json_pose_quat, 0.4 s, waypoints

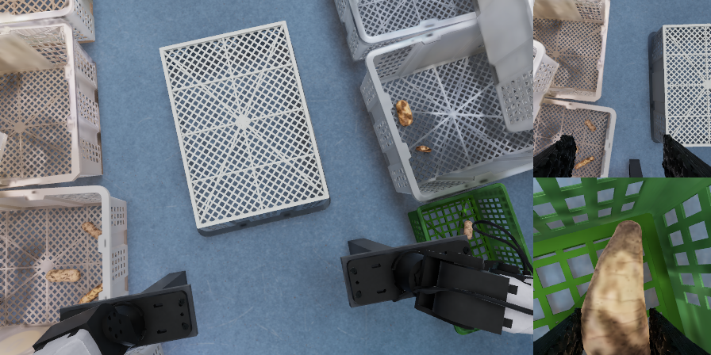R -131 -513 29, -22 -38 -90, -97 19 16, 40. L 266 280 605, 44 2 -90, 2 -100 -1, 55. Camera 143 -17 862, 9 -2 -100, -17 -98 1
{"right": {"position": [-0.131, -0.513, 0.029], "rotation": [0.213, 0.633, -0.741, 0.073], "gripper": 0.040}, "left": {"position": [0.266, 0.280, 0.605], "rotation": [0.006, -0.974, -0.010, -0.225], "gripper": 0.055}}

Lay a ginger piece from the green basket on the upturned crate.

{"right": {"position": [-0.101, -0.506, 0.132], "rotation": [0.206, 0.721, -0.654, 0.098], "gripper": 0.000}, "left": {"position": [0.260, 0.302, 0.563], "rotation": [0.033, -0.967, -0.110, -0.226]}}
